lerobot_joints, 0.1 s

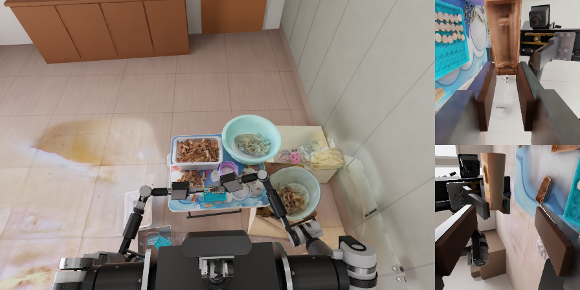R joints 131 -92 -109 -56 79 80 10, 484 11 110, -7 93 -35, 3 -35 -94, 44. L joints -97 -97 109 -96 -69 70 -19, 476 60 108, 9 -98 -17, -1 -17 99, 15. Camera -91 12 1357, 57 -3 -82, -4 -100 1
{"right_j1.pos": 130.8, "right_j2.pos": -92.2, "right_j3.pos": -109.4, "right_j4.pos": -56.2, "right_j5.pos": 79.1, "right_j6.pos": 79.7, "right_j7.pos": 10.0, "right_grip.pos": 59, "left_j1.pos": -97.4, "left_j2.pos": -96.6, "left_j3.pos": 109.4, "left_j4.pos": -96.2, "left_j5.pos": -69.5, "left_j6.pos": 69.8, "left_j7.pos": -19.2, "left_grip.pos": 20}

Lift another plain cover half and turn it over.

{"right_j1.pos": 130.6, "right_j2.pos": -92.9, "right_j3.pos": -106.9, "right_j4.pos": -51.2, "right_j5.pos": 84.2, "right_j6.pos": 80.3, "right_j7.pos": 3.9, "right_grip.pos": 57, "left_j1.pos": -96.7, "left_j2.pos": -97.9, "left_j3.pos": 107.5, "left_j4.pos": -92.5, "left_j5.pos": -76.7, "left_j6.pos": 69.2, "left_j7.pos": -12.8, "left_grip.pos": 17}
